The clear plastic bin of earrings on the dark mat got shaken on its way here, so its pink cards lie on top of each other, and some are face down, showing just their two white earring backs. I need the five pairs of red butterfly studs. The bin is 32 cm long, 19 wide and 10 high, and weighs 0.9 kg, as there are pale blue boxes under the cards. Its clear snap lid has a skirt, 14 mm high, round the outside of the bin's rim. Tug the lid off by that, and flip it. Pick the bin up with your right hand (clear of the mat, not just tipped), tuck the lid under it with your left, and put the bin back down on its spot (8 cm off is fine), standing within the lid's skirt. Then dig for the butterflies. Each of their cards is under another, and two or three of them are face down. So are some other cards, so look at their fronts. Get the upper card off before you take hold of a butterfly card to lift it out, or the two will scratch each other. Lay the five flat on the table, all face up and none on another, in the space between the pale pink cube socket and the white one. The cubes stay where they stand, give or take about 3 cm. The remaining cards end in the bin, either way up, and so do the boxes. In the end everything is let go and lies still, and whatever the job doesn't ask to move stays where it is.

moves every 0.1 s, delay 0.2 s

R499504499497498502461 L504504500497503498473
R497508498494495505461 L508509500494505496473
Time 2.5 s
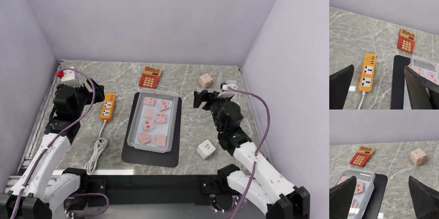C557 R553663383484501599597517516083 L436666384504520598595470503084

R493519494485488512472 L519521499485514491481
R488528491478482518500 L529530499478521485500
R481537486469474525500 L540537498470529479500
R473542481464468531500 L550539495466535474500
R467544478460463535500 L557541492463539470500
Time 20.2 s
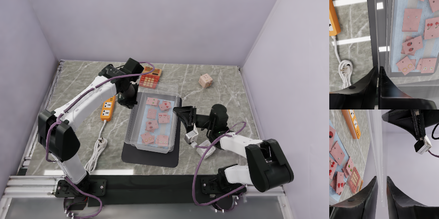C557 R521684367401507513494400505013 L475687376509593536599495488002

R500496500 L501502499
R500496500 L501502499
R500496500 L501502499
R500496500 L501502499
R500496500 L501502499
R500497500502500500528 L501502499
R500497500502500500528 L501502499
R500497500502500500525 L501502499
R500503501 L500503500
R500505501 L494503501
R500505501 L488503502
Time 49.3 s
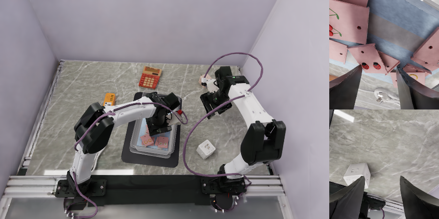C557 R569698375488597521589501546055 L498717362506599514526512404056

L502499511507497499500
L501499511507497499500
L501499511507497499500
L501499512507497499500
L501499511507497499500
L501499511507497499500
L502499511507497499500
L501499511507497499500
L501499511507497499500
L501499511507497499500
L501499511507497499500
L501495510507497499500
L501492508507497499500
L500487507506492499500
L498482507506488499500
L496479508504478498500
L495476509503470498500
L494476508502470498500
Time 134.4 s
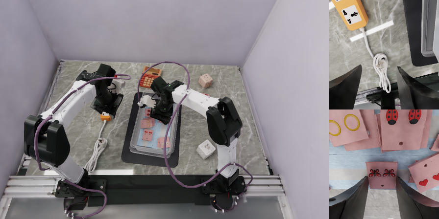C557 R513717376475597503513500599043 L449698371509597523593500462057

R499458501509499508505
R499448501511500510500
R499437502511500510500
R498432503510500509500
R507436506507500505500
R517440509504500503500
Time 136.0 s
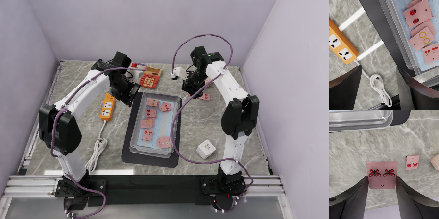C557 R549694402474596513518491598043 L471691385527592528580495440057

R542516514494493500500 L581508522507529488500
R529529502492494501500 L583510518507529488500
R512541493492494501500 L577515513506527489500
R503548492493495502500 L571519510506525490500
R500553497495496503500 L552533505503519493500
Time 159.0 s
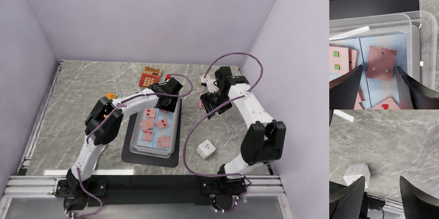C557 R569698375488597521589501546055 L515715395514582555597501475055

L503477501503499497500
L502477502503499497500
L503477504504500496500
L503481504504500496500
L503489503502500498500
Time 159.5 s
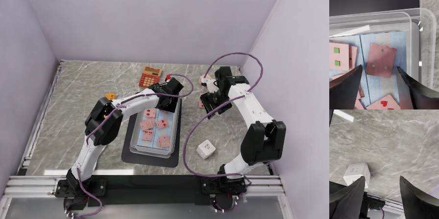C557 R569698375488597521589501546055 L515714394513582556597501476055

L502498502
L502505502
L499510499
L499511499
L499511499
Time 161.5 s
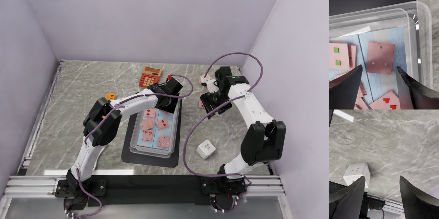C557 R569698375488597521589501546055 L514715393516583554595503468055

L505478507505503493500
L504478506504502494500
L503479506504502494500
L502481505504501495500
L501486504503501496500
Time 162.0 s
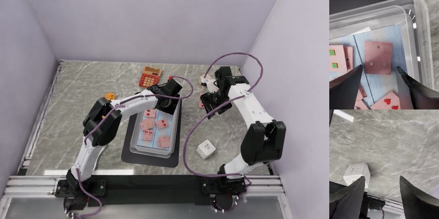C557 R569698375488597521589501546055 L515715393519582553593502464055

L501494502
L501503499
L500507498
L499507498
L499506499
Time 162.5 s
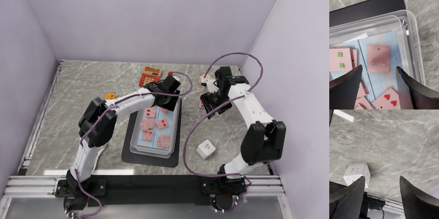C557 R569698375488597521589501546055 L516709394524579557593499463055

L500505499
L500505499
L500505500
L500504500
L500504500
L500504500
L499508500
L499511501
L499517502498500502500
L498521502498500502500
L498523502498500502500
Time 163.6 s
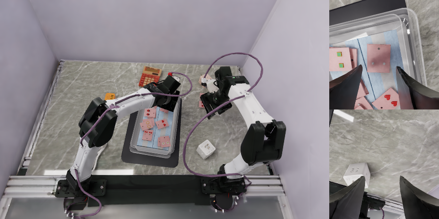C557 R569698375488597521589501546055 L515710394523580556593499463055

L498521502498500502500
L498519501
L499519499
L498517497
L496519495
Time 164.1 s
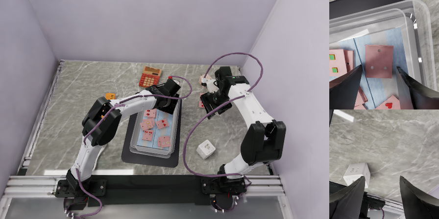C557 R569698375488597521589501546055 L515716394521581554593500463055

L494519493498500502483
L494519493497500503483
L495516494496500503488
L495513493495500504500
L495509495495500504500
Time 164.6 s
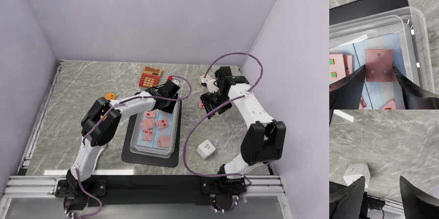C557 R569698375488597521589501546055 L516716395524578557593499463043

L496506496495500504500
L496506496495500504506
L496507496495500503500
L496507496496500503500
L496507496496500502500
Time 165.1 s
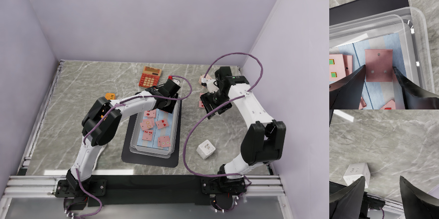C557 R569698375488597521589501546055 L516716395523579557593500463043

L496507496496500503500
L496507496496500502500
L496506496496500502500
L496506496497500502500
L496506496497500502500
L496506496498500502500
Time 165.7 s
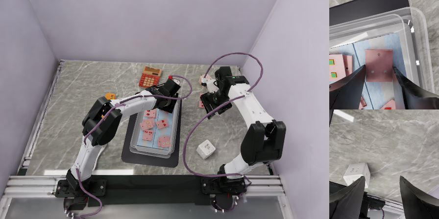C557 R569698375488597521589501546055 L516716395523580556593500463043

L496506496
L497506497
L497506497
L497505497
L497505497
L497505497
L497505497
L497505497
L497505497
L498504498
L498504498
L498504498
L498504498
L498504498
L498504498
L498504498
L498504498
L498504498
L498504498
L498503498
L499485499502500498500
L499467499505500496500
L499454499507500494500
L499442499509500492500
L504423504511500490500
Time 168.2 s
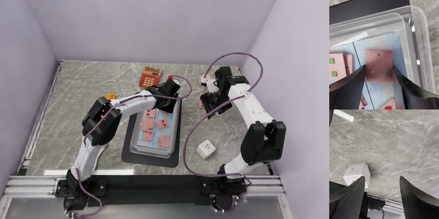C557 R569698375488597521589501546055 L515716394522581555593500463043

L511403511515500487500
L516387516516500485500
L520372520517500484500
R495495503501503505523 L520374519515500484500
R490491506502505510523 L516385514512499486500
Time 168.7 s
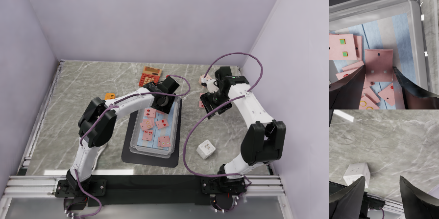C557 R569698375488597521589501546055 L511709391518585550593503463043

R475484510503512524516 L510414508502495484500
R463477514504518537500 L507442504493490481500
R450467521507524550500 L504472500481483474500
R441458526509527557500 L503485499473477468500
R434458526509528563500 L505484498468471463500
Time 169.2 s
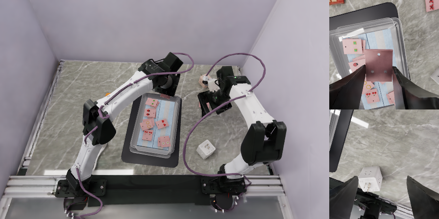C557 R563696376473594523591517537077 L514683393524583550594492468043

R431460526506527565500 L510478500466467460500
R433460530505527567500 L513471502465464459500
R435453536507527568500 L515466503464462460500
R435455539507527567500 L513460506462461461500
R434458542506529568500 L511458508460462463500
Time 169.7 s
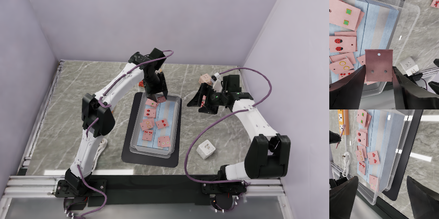C557 R544690381436561546570571505077 L508692391534593516591463520043

R436457538507527563500 L507453512458462465500
R439459536507527560500 L504449515456462466500
R443458533507523551500 L501448517458465469500
R449451530510519542500 L498450517459467471500
R462450525511515532500 L501459515469475477500
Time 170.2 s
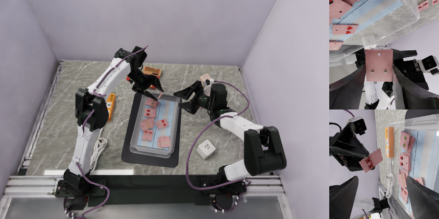C557 R525688390427529562531595493077 L505689392559580489552473581043

R478456520511511522500 L503467512478482482500
R496467517509509513500 L508470509491490487500
R501479513507507508500 L510472508499495490500
R501485509506505505500 L509472507504498491500
R500487507505503504500 L508471508507499491500
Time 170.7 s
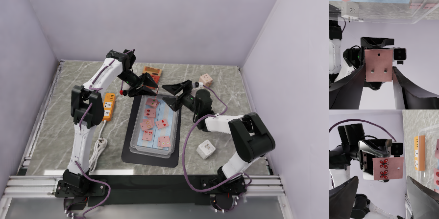C557 R512682395430509571505600493077 L502687395574564478523507597043

R499489506505502504500 L508469508509500491500
R499490506505502503500 L508467508511500491500
R500490506505502503500 L507467509511500491500
R500490505505502503500 L508466509512500491500
R499490505504501503500 L507468508511500492500
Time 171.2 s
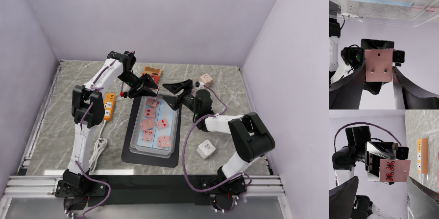C557 R512681396432507573503600493077 L502688395574563476521511597043

R499491503504501502500 L505472507510500493500
R499492502503501502500 L504478504509500495500
R499494501 L502484502506500497500
R500497501 L501487500505500499500
L500491499
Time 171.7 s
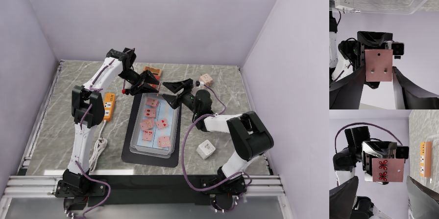C557 R512679397433503574501600497077 L504683397578559480522504598043

L499496499
hold
L499502500
L500503500
L500503500
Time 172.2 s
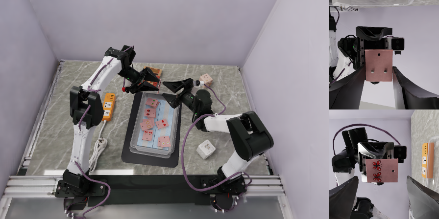C557 R512678397433501574500600498077 L504680397579559482521500598043

L499503500
L499503500
L499503500
L500503500
L500503500
L500503500
R497501503 L499503500
R494501506500502499500 L499503500
R491501508 L499502500
R488501507501503499500 L500502500
R487502505 L500502500
R488502504 L500502500
R492500503
R495499502
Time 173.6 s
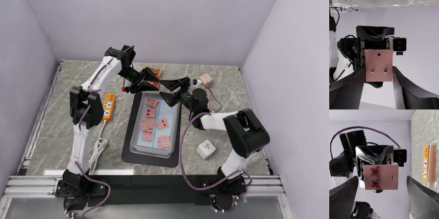C557 R508679399434502575500600498077 L504680397579559483521500598043

R497499501
R498500500
hold
R498500499
R498500499
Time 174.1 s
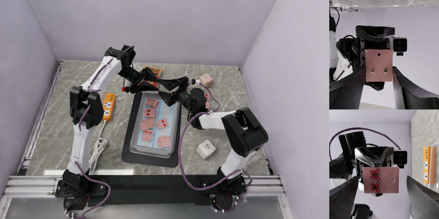C557 R507679400435501576500600498077 L504680397579559483521500598043

R498500499
hold
hold
hold
hold
R500500500500499499473
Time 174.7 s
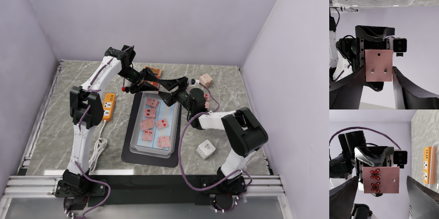C557 R506679400435501576501600499077 L504680397579559483521501598043

R500500501500499500473
R500500500500499500480
R500501500500499500495
R500501500500500500495
R500501500500500500495
